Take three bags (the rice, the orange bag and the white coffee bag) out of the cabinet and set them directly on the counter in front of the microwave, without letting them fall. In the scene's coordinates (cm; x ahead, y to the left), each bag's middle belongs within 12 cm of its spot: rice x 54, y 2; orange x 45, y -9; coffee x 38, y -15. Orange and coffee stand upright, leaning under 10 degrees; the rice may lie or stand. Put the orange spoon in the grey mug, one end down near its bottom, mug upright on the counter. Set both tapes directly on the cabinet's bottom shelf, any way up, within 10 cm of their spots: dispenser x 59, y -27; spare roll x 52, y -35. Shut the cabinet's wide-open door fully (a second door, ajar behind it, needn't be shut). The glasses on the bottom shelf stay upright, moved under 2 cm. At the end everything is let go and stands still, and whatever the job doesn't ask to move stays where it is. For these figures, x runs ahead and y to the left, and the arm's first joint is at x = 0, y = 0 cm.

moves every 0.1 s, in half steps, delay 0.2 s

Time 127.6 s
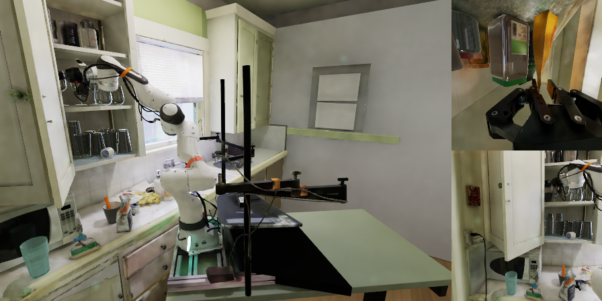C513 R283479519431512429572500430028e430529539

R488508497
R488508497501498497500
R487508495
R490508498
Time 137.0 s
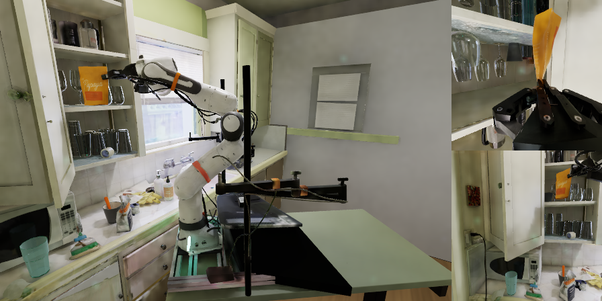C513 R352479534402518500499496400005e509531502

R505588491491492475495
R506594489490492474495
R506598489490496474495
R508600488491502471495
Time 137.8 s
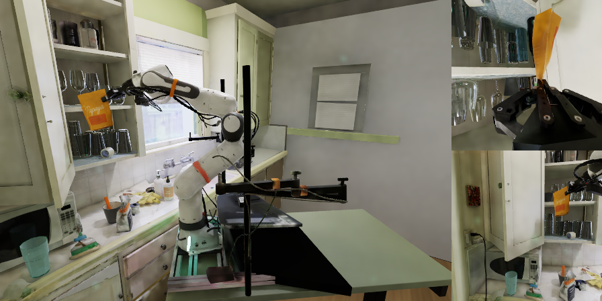C513 R350506531409540495501489401005e510531501

R508594483495514469495
R507576486496512476495
R505578487497514475495
R503582488498516472495
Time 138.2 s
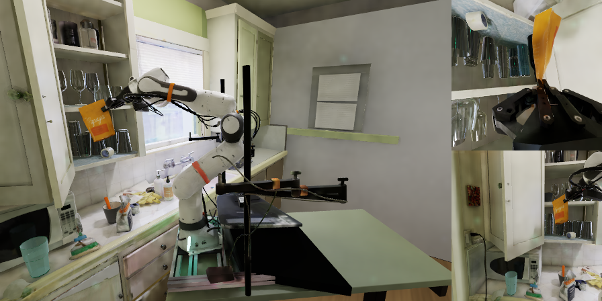C513 R350518529414550498496488401005e510531496

R502594486497518469495
R502576490497516475495
R500578491497516475495
R500582491498518472495
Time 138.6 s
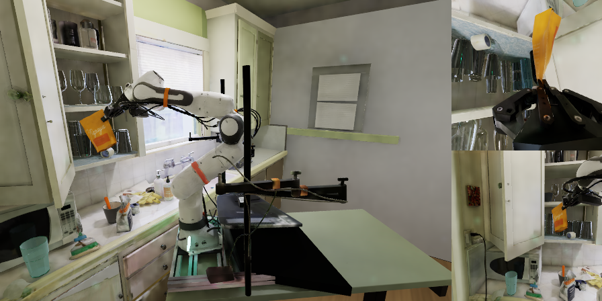C513 R350530526420560503488488401005e509531491

R501592487499520468495
R500572491499518474495
R499574492500520476495
R497580493499520474495
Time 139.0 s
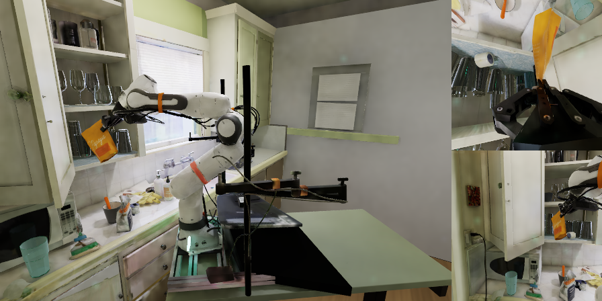C513 R349542523428569508480490403005e506529486

R498592490498522472495
R499572494499518478495
R497574497500520480495
R493578499500520480495
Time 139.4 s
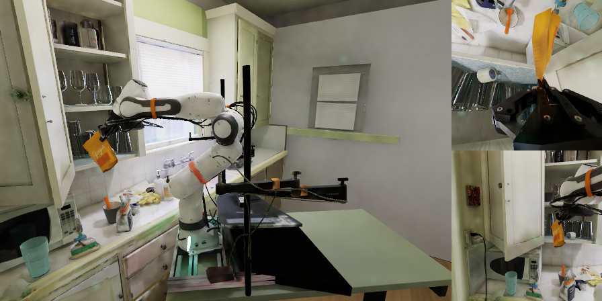C513 R348554521437576514471493405005e503527482

R490588498502522479495
R491570500502518484495
R485572505503520488495
R479574507505520491495
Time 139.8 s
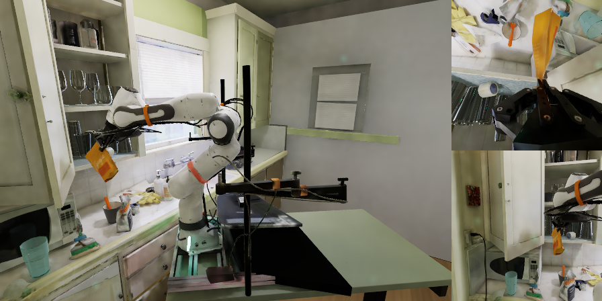C513 R347566519445582519463497407005e498525478

R475586507505522491495
R479568507504518494495
R476568511505518496495
R472570515506518499495
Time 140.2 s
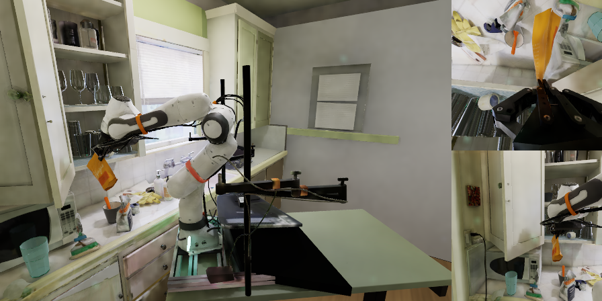C513 R345577519451584526455501411005e493523475

R466580517507520501495
R473562514505516502495
R469564518506516504495
R464566523509518509495
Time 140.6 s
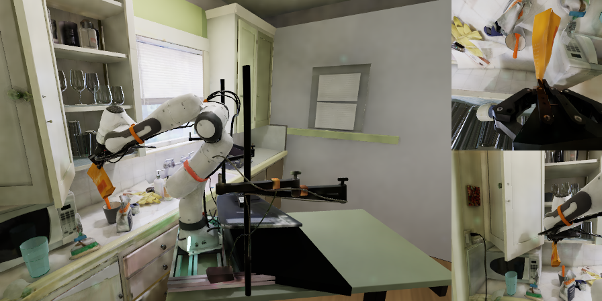C513 R341588520454583532448505414005e486521472

R462566523509518509495
R458574528510518513495
R453574532512518517495
R454570534513516518495
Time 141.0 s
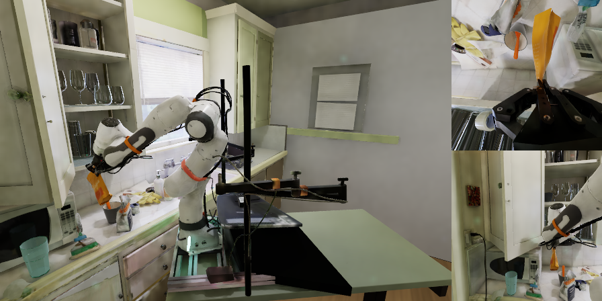C513 R337598522453579539442506418005e477520469

R456564533510516517495
R461556531509514516495
R463546530509514516495
R467542528509514516495
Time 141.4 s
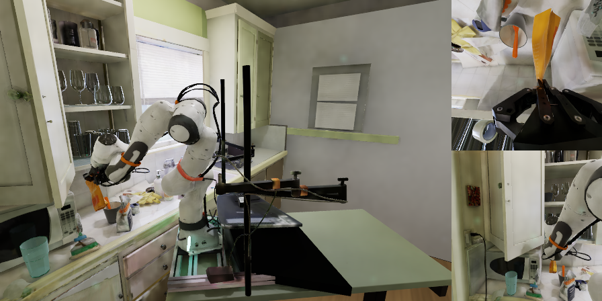C513 R330608525449571548437506423005e463520462

R467538530511514515495
R466534533514514516495
R465530533514514518495
R464534536516514517495
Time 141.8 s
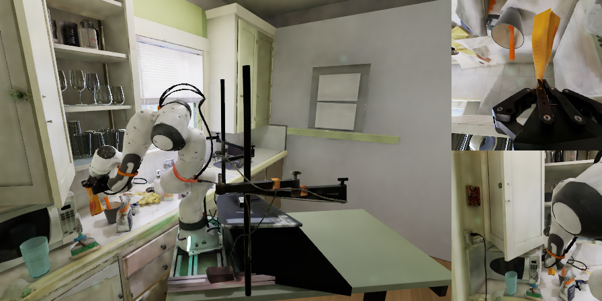C513 R326617527446566552433504426005e450525454

R464538536516516517495
R467542534515514515495
R470546531513512514495
R477544526511510510495
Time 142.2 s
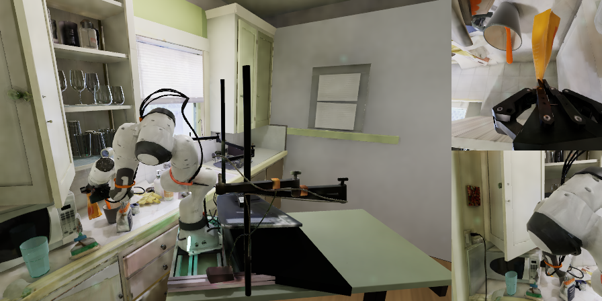C513 R322625530444560557430503428005e438534444

R481540522509508509495
R485534515506508508495
R489530509505506506495
R495524502503506507495
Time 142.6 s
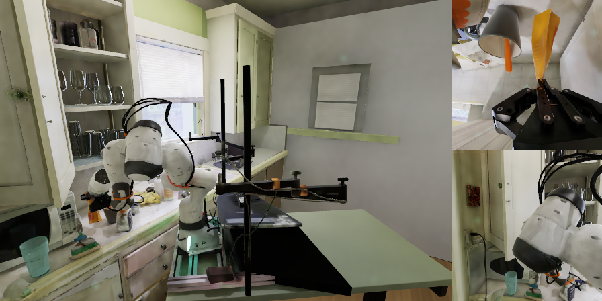C513 R320634531444557560428503430005e430545438

R501518497502504505495
R507514492502504505495
R517510488502504505495
R526514480501504506495
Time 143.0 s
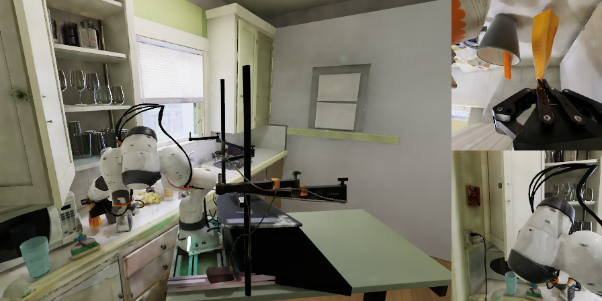C513 R321639530444556561428504431005e428550434

R535520471500504504495
R542528466
R546534462
R547536464
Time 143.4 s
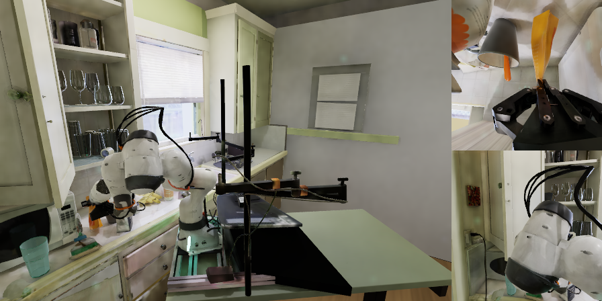C513 R323640527443554562428503431005e431553431

R547538468500506500495
R539532480499508498495
R535530486499508498495
R531528491499508498495
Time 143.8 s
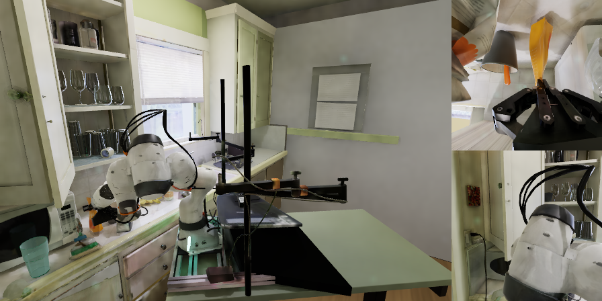C513 R328643521441553561429502430005e438555427

R527526492499508498495
R526526490499508498495
R526526490499508498495
R525526491499508498495
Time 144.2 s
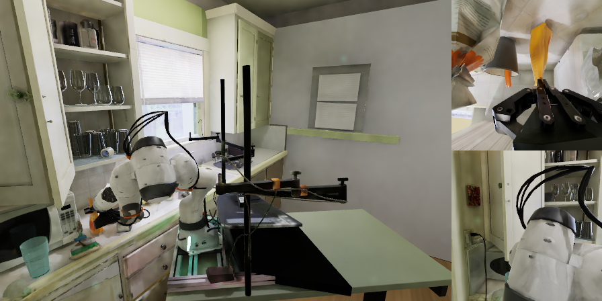C513 R331645519441553561429502429005e441557426

R523526492499508498495
R523524492499510498495
R518522496497510497495
R517520499497508497495
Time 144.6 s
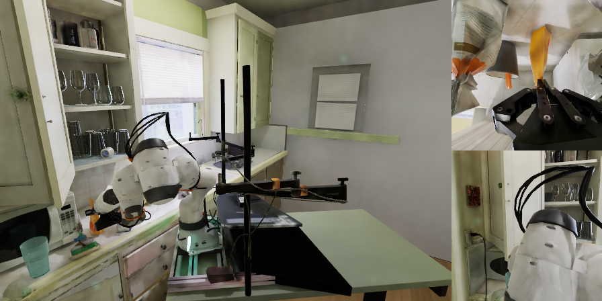C513 R333646517441553561429503429005e444558425

R514518502497508497495
R512518503497508497495
R512516503497508499495
R512516503497508499495
R512516503498508496495
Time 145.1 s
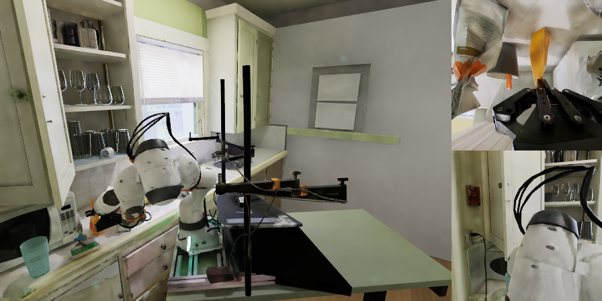C513 R333646516441553561429503430005e445559424

R512516501498506496495
R510516502498506496495
R508514503
R507514501
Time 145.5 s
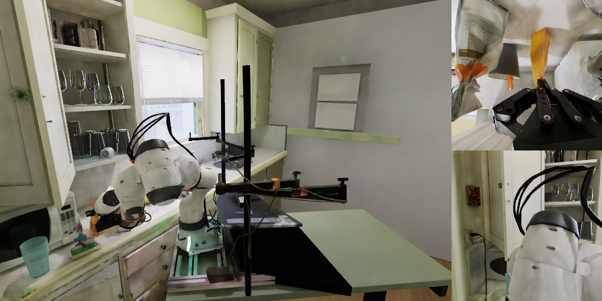C513 R334647516442553562428502431005e446559424

R507514501
R507514501
R507514501
R507514501
R507514501
R507514501
R507514501
R507514501
R507514501498502496530
R506514499498502496530
R506514499498502496528
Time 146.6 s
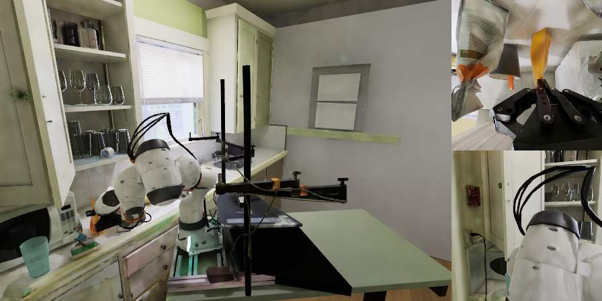C513 R334647516443553563427502432006e446559424

R498502501497502499519
R493492503498500501510
R493490503
R492490501
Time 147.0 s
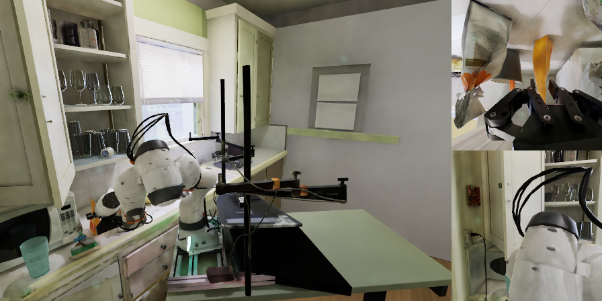C513 R336650516444554563427504432035e446559424

R491490500
R493492499
R495494498
R496496500
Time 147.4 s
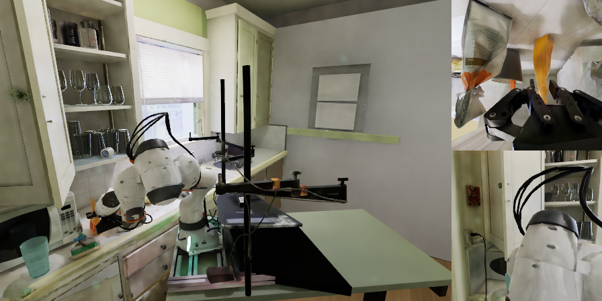C513 R335649517445554563426502433035e445558424

hold
hold
R507492490
R516486482
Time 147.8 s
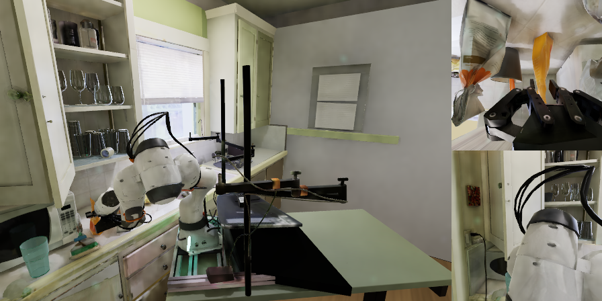C513 R335648517444554563426502432035e445558425

R529476467
R544470456
R555468451496502495500
R559466451491502491500
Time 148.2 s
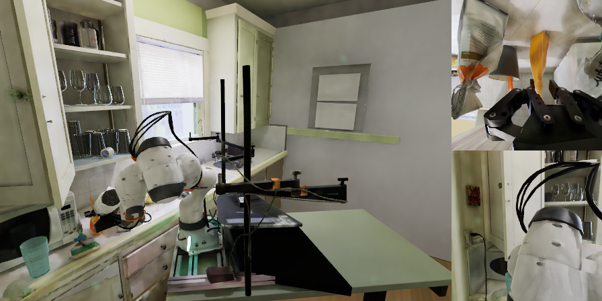C513 R335646514443554562427502431035e449556425

R556472458483502486500
R551480462474502481500
R546488466467502475500
R542496466463500471500
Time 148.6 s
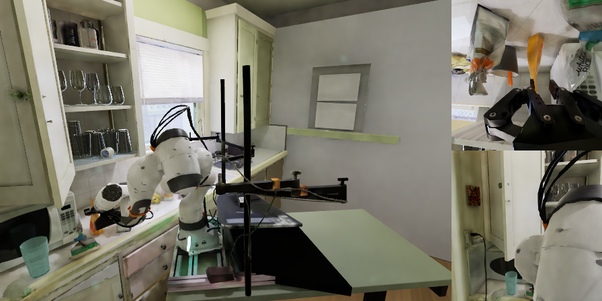C513 R340639507444557560428502431035e462548430

R539500460457498467500
R538502452453498464500
R538502448451498463500
R533496441449498464500
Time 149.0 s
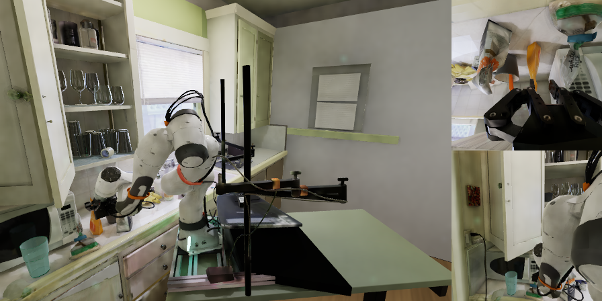C513 R344635504451572550428499431035e468532445

R529486448447500469500
R526476455446504472500
R523464474446510478500
R520456487449514483500
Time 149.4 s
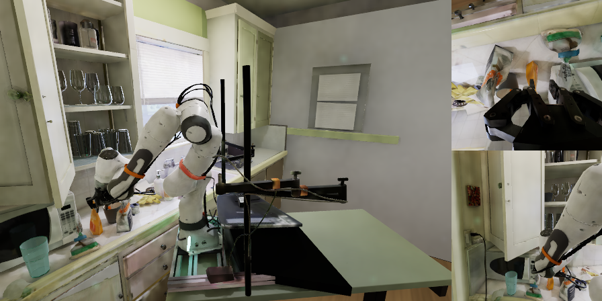C513 R349634500465589529427494432035e471520465

R518448505451522489500
R516444517454526494500
R514440531456532500500
R514436540458536504500
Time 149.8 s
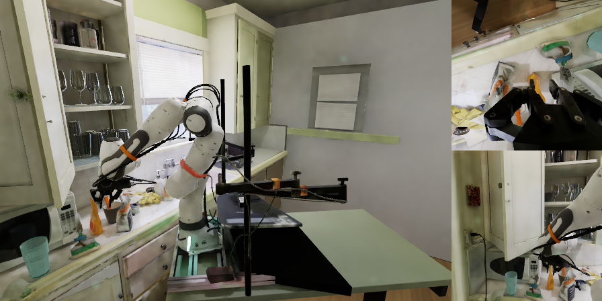C513 R353630503476597507420484442035e473516477

R514434546461538506500
R515430553464540507500
R510440533475528507500
R509442535477528508500
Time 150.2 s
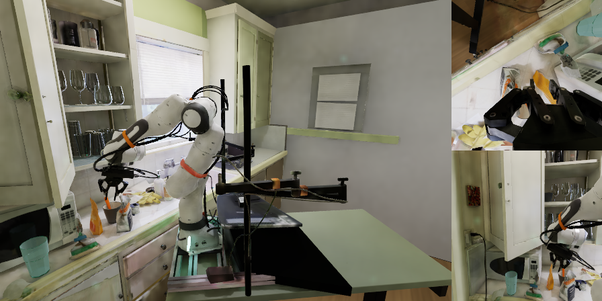C513 R355625513475596492411474463035e474515481

R507442541475532509500
R507448530479528507500
R507448541479532507500
R506448548477534508500
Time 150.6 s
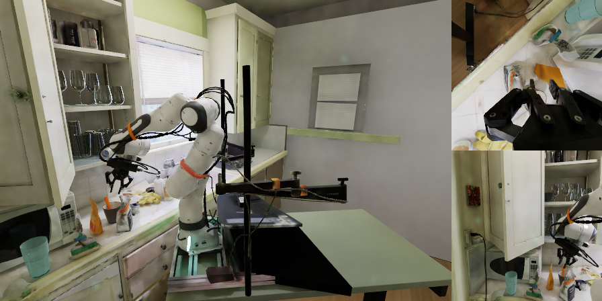C513 R357621523470594485407468481035e475515482

R504452538479530507500
R503460545478532505500
R501466552478534505500
R498472549479534503500
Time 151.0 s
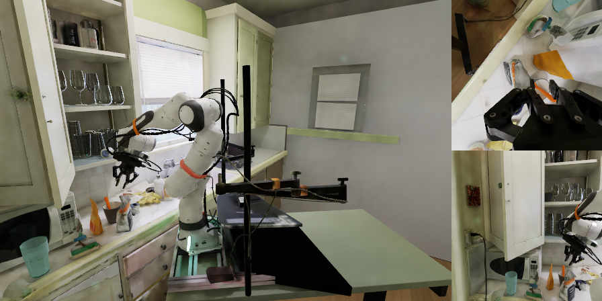C513 R359617533464592482407463498035e475515483

R496486554479532503500e473492512
R493496558480532500500
R492502556482528499500
R490516557487524499500
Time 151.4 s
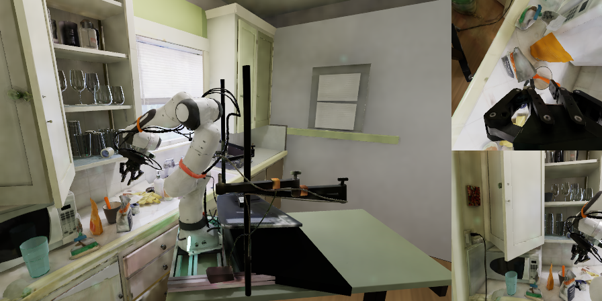C513 R361617544459589482409462516035e473514486

R486526557490522498500
R482532554495518498500
R481542550498514496500
R479550547502510495500
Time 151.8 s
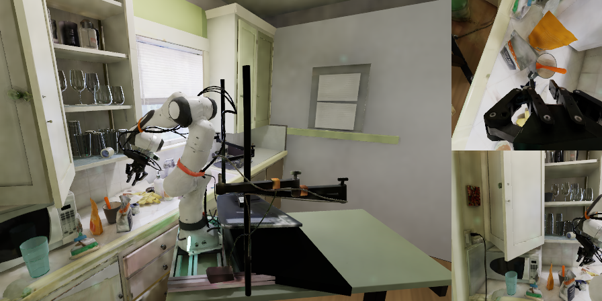C513 R363623555458589482411465530035e465512490

R478556545504506494500
R476538530
R475540531503504497500
R474544536505504496500
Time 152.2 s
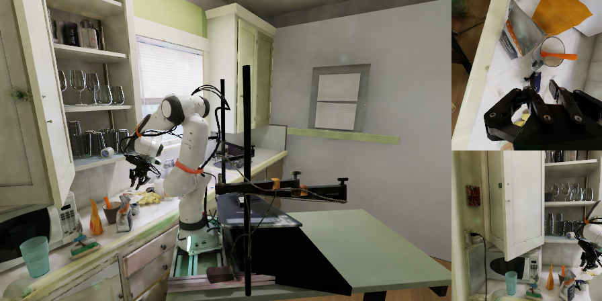C513 R364634563462591485411468534035e456512498

R475548537505504496500
R473554538505504496500
R472550536505502498500
R470542531505502498500
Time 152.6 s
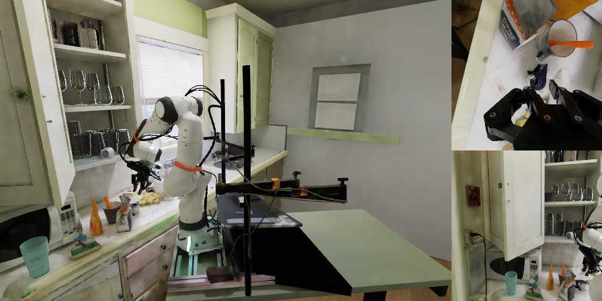C513 R365644569466593488411471534035e448513505

R467532524
R466522517503502501500
R464512512
R464504507503502503500
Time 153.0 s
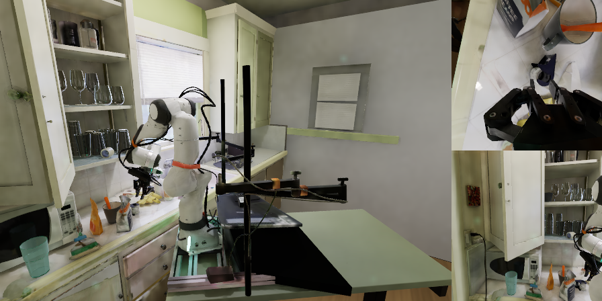C513 R366654574469595490410474534035e439515512

R464494503
R462490497
R459488492
R458490490
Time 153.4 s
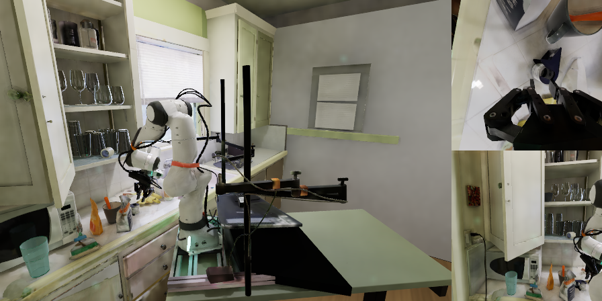C513 R366659577471595491410475535035e435517515

R458492488
R457488487
R458482488
R458476488
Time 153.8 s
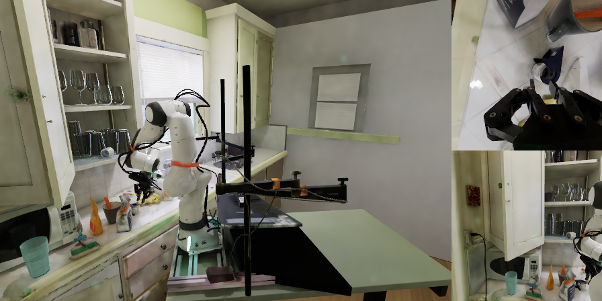C513 R365661577471595492410475535035e433518517

R459474488
R461472487
R461472487
R467474486
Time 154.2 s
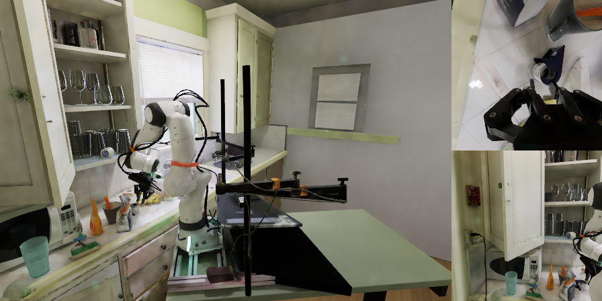C513 R365662577471595492410475535035e432518517

R480478489
R492484493
R500488496
R505494496
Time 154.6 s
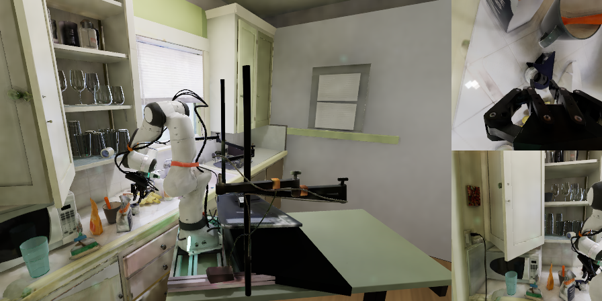C513 R360660576469595492410473534035e432518516

R506498495
R508502494
R506502495
R505502498
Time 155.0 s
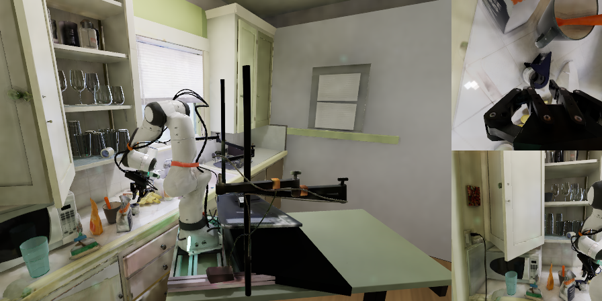C513 R359659576468594493410472535035e433518516

hold
hold
hold
hold
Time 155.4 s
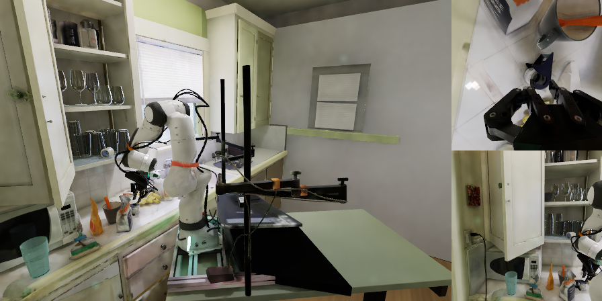C513 R360659575468594492410473535035e433518515

R501500502499498498540
R501500502499498498540
R501500502499500498540
R501500502500500500537
R500500500500500500527
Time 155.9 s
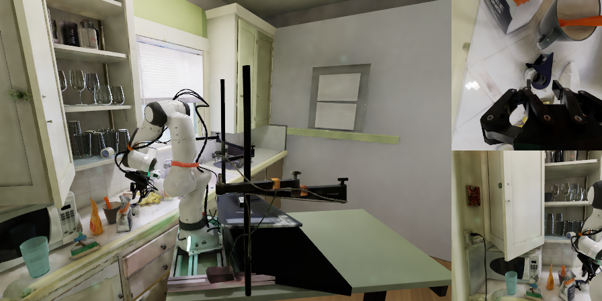C513 R360659575468594492410473535052e433517515

R500500500500498500518
R500500500500498500509
hold
hold
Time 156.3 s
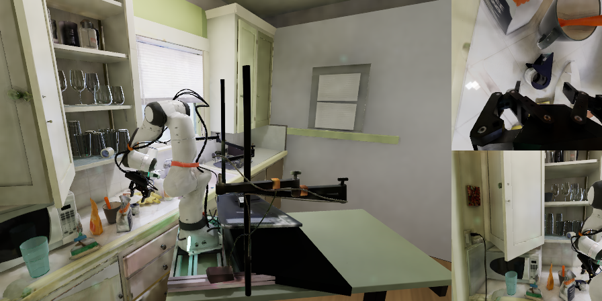C513 R360659575468595492410473535084e433517515

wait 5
R498510501496502502500
R496522500495504502500
R490540498493506503500
R486554498493506503500
R485552500493506503500
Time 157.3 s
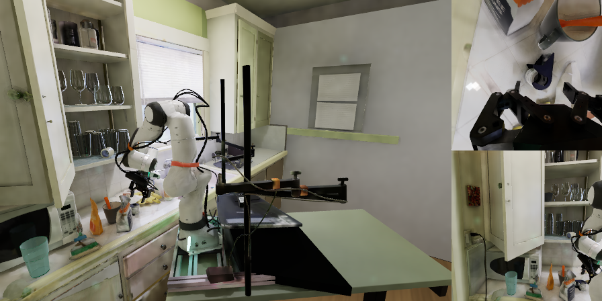C513 R360659575468594491411473536084e433518516

R482552504495504502500
R481548506
R481544506
R483536506
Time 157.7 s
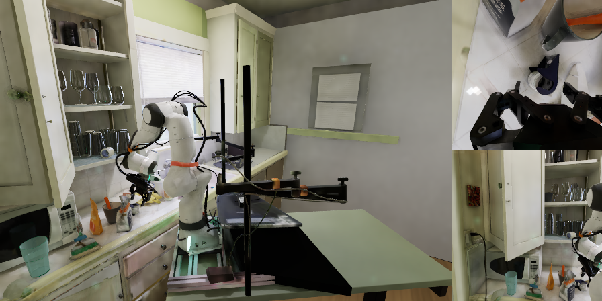C513 R360665574467594488412473538084e430519518

R484534507
R484532507
R484534507
R486530508
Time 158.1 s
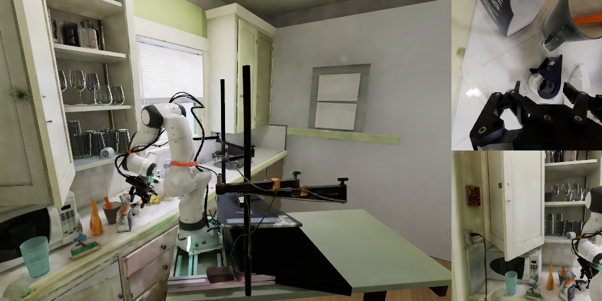C513 R359668573466593487412474539084e427521520

R487532510
R490532511
R490528511504504500500
R492526510504504500500
